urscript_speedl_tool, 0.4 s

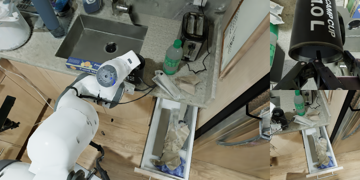R -33 754 522, 17 73 66, -97 0 26, 46. Camera 942, 0 90 44, 100 0 0

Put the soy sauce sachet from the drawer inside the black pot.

speedl(in_tool([0.135, -0.231, -0.069, 0.00, 0.59, 0.01]), a=5)
rq_move(122)
